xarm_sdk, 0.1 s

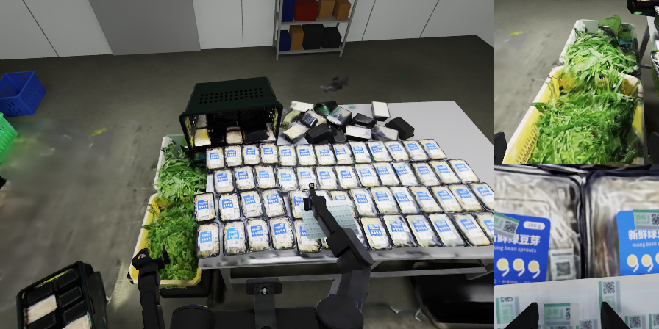R 607 -314 114, 43 -6 -90, 1 -100 7, 42. L 355 468 212, 92 21 -34, 22 -98 -1, 99. Camera -55 36 1335, 62 -1 -79, -3 -100 -2
right.set_servo_cartesian([606.9, -313.8, 114.2, 175.9, -25.1, 2.3])
right.set_gripper_position(356)
left.set_servo_cartesian([355.0, 467.7, 211.9, -178.5, -70.1, 11.2])
left.set_gripper_position(842)

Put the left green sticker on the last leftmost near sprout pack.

right.set_servo_cartesian([604.0, -307.1, 107.7, 176.7, -24.4, 2.5])
right.set_gripper_position(367)
left.set_servo_cartesian([355.1, 467.5, 211.7, -178.5, -70.1, 11.2])
